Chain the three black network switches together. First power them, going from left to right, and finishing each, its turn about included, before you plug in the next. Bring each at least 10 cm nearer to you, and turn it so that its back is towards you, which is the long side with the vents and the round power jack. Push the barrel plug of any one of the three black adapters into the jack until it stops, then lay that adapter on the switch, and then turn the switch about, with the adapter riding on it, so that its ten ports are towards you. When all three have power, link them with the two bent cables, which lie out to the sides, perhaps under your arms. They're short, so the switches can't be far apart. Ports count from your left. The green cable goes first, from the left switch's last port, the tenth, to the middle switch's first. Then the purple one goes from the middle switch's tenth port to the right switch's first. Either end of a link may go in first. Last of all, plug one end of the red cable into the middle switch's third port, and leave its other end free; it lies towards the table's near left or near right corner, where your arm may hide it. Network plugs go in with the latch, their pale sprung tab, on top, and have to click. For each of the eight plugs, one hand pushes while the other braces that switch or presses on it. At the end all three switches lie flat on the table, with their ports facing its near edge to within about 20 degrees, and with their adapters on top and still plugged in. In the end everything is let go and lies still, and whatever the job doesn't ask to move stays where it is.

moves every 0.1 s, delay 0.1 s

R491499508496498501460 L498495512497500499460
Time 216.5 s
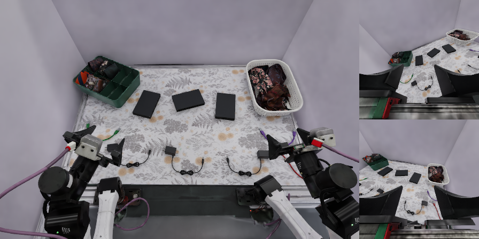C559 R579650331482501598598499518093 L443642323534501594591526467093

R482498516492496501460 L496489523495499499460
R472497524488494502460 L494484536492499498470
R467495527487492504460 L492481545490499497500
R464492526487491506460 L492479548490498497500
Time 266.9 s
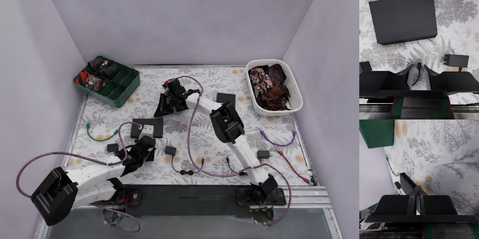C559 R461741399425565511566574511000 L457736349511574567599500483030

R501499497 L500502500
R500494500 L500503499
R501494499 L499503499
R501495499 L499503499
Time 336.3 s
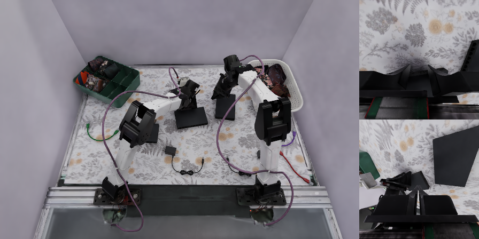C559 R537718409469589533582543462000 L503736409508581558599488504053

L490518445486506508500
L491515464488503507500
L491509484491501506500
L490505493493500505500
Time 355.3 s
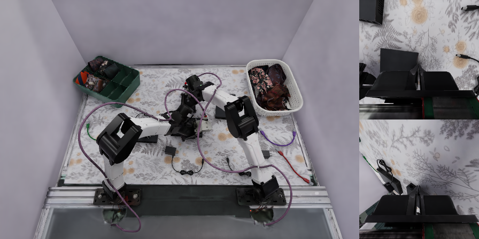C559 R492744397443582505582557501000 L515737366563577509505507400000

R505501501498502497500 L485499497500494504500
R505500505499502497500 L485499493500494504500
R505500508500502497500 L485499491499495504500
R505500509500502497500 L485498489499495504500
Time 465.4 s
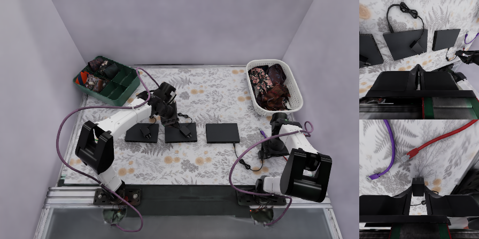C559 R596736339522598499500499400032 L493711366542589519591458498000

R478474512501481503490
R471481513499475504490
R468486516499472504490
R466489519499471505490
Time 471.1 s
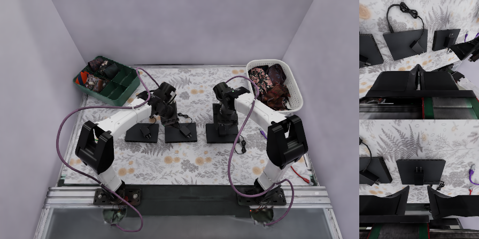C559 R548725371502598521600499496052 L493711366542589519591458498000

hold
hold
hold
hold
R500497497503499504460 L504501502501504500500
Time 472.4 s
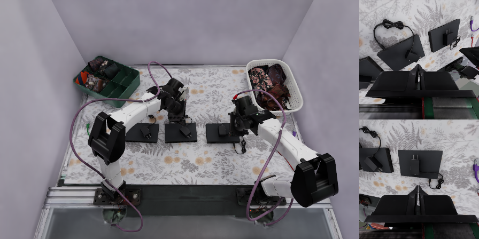C559 R554722359478587544597524501000 L502714373547587512584459466000

R493515489520490523500 L527506510510529497500
R491519494517490519500 L527507509510529496500
R490521498514491515500 L528507508510529496500
R487523503510491510500 L527507507510528495500
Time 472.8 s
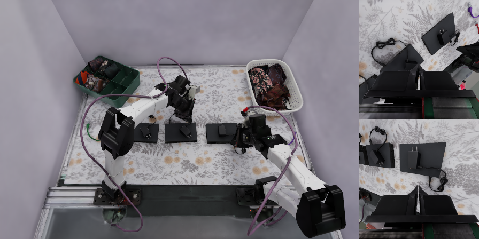C559 R555728355464575555592538508000 L510716378552585507572461442000

R489526506508493507500 L527507507511528495500
R491524507506494505500 L527507506511528495500
R492523507505495504500 L528506507511528494500
R493520506504495504500 L528506507511528494500
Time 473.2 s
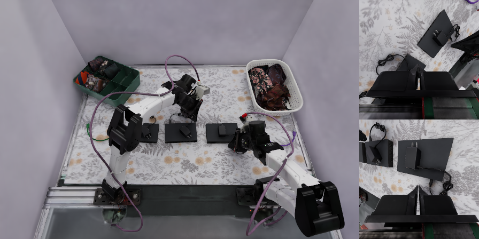C559 R553736356460572556590541512000 L517719381556583503554466423000

R494519505504496504500 L527507506511527494500
R494514503503496503500 L526508505511527493500
R495509501503496503500 L525509503511527493500
R495504500503496503500 L526509503512527493500
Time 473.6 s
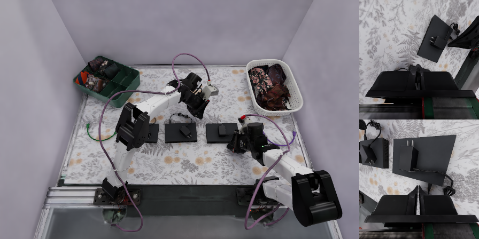C559 R553739357459571557590542513000 L524721386561580499533474409000

R495504498502496503500 L526509504512527493500
R495506496501496502500 L527509504513526492500
R496507495500496502500 L527510503512526491500
R496507495499496502500 L525513501512526491500
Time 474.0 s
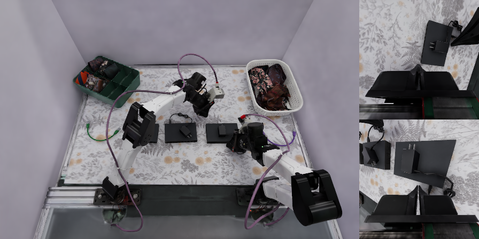C559 R552739358458569558590542515000 L531723389564576495510484402000

R497504497499497502500 L526512503513526490500
R498501499 L523516501511522491500
L520517498509517492500
L515514496506512494500
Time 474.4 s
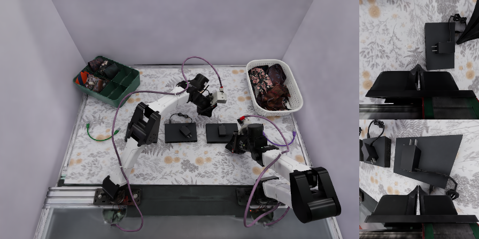C559 R551740357455569557588544517000 L536728392567573490491495401000

L511513494503508495500
L508515492500506497500
L505520490498504499500
L504518490497504499500
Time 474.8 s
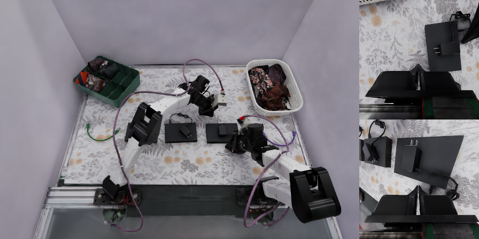C559 R551740357455569557588544517000 L538729393570571491486501401000

L503518489497503499500
L503518488497503499500
L503519488497503499500
L504516489497503499500
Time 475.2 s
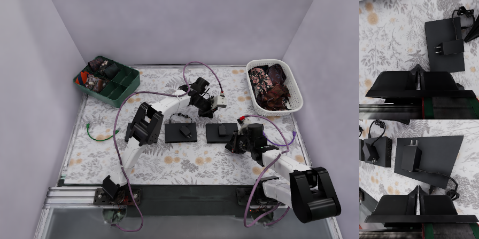C559 R551740357455569557588544517000 L538733392569572490486501401000

L505511490498503499500
L504510490497503499500
L503511489497503500500
L503511489496502500500
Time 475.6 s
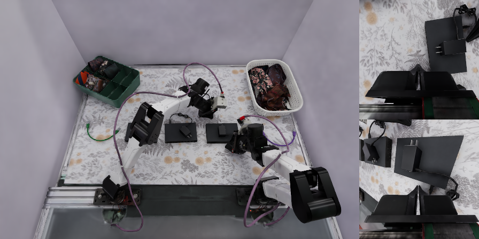C559 R551740357455569557588544517000 L538733392570571491485502401000

L503511489496502500500
L503511489496502500500
L502510490496502500500
L501507492497502500500
L500502496
hold
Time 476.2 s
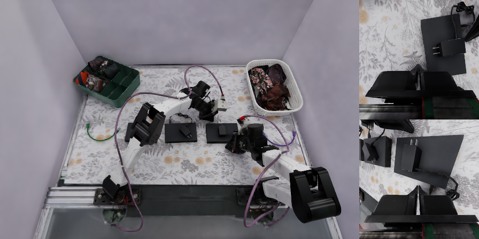C559 R551740357455569556588544517000 L539737389569571487483498401000

L500498501
L500498501
L499498501
L499498501
L499498501
L499498501
L500498501
L499498501
L499498501
L499498501
L500498501
hold
L500498501
L500498501
L500498501
R502499510502502498500 L502499490498500500500
R504498520504503497500 L504499480496502499500
R504497526504503496500 L504500473495502499500
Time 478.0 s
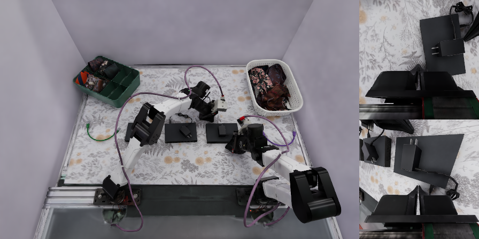C559 R552741357456570557589544516000 L539737389570570486483498402000

R504494531505502497500 L503501468493503500500
R505496522502501497500 L497501471494502501500
R505498513500499498500 L491501477496500502500
R508498511500498498500 L484502478497499503500
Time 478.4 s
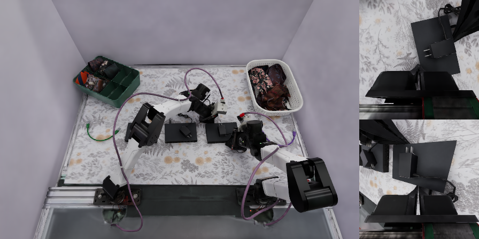C559 R552741361457570557589544514000 L539737385571569485481499402000

R511498513499497497500 L480502476497498505500
R514498515499497497500 L481502473497498505500
R515498515499496496500 L483501472498498505500
R514498516499496497500 L486501470499498504500
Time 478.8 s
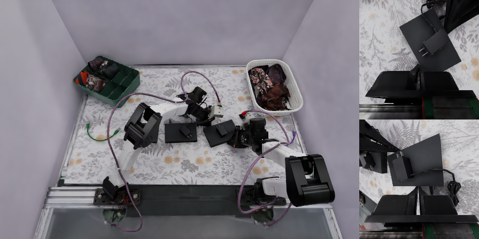C559 R555741363457572554589544512000 L534737380570570486482499402000

R513498516498495497500 L490500468499498504500
R511498517498495497500 L495500467500498503500
R510498518498495497500 L499499467500498503500
R507499519498495498500 L503499468501497502500
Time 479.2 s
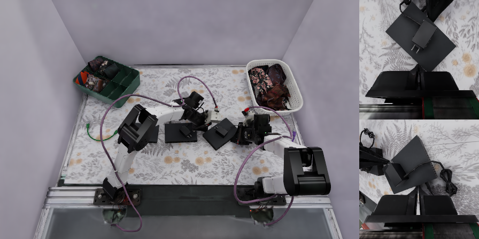C559 R560741367457575551589543511000 L530737373568572488483500401000

R505499519497495498500 L506498469501497501500
R503500520497495499500 L509498471502497501500
R501500519496495499500 L511498472502496501500
R498501519496495498500 L513497474502496501500
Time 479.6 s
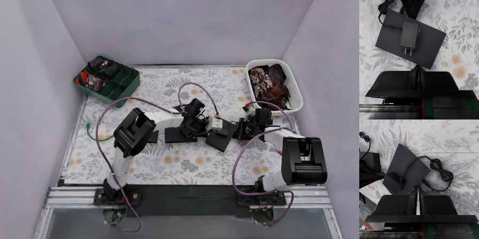C559 R562742372458577547590543511000 L531737365567573490484502401000

R496502517496495498500 L514497477502496501500
R495502514497496498500 L512497483502496500500
R495503512497496499500 L511498488502496500500
R493504510497497499500 L509499491502496500500
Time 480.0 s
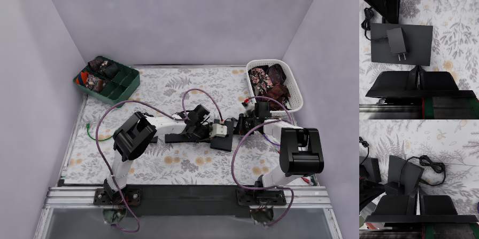C559 R563742376459579545590542510000 L534737359566574492485503401000

R492504510497496499500 L509500491502496500500
R491505509497496499500 L509500490502496500500
R491505507497496499500 L508501491501497500500
R492503505499497500500 L507500494
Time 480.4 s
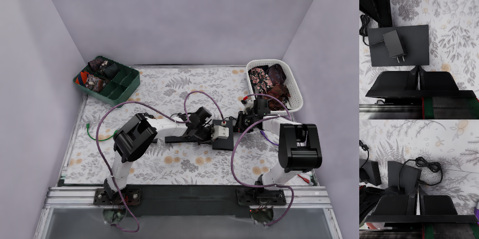C559 R562742379459580544591541510000 L535737357566575494487504401000

R493500503500497501500 L506499498500499499500
R493500501500497501500 L505499499
R493501501500497501500 L505499499
R493501501500497501500 L505499498
R493501501500497501500 L505499499
R493501501500497501500 L505499499
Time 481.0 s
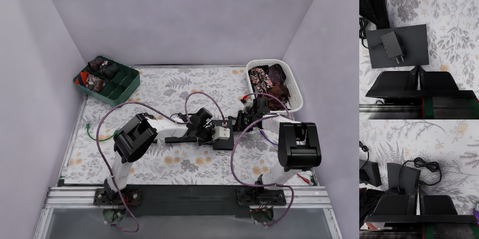C559 R562742379459580544591541510000 L536737357566575494487504401000

R493501501500497501500 L505499499
R493501501 L505499500
R494501501 L504499501
R494501501 L503499502
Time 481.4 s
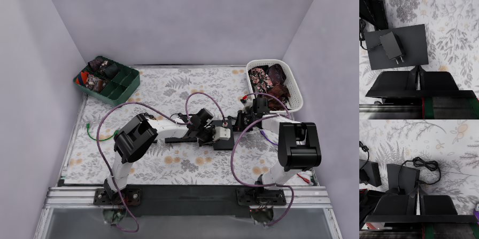C559 R562742380459580544591541511000 L536737356566575494487503401000

R495501500 L502499504
R495501500 L502499504
R496501500 L502499504
R496501500 L502499503
